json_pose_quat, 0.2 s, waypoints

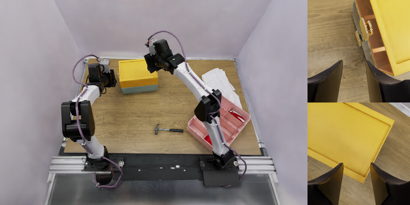R 504 52 216, 64 45 -62, 58 -82 0, 46. L 467 294 128, 80 -21 -57, -17 -98 13, 38. Camera -156 50 961, 49 -1 -87, 0 -100 1
{"right": {"position": [0.504, 0.052, 0.216], "rotation": [0.130, -0.858, -0.273, -0.414], "gripper": 0.046}, "left": {"position": [0.467, 0.294, 0.128], "rotation": [0.098, 0.884, -0.045, 0.456], "gripper": 0.038}}

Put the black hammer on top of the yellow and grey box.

{"right": {"position": [0.484, 0.002, 0.246], "rotation": [0.117, -0.860, -0.235, -0.437], "gripper": 0.050}, "left": {"position": [0.387, 0.274, 0.128], "rotation": [0.139, 0.869, -0.192, 0.434], "gripper": 0.037}}
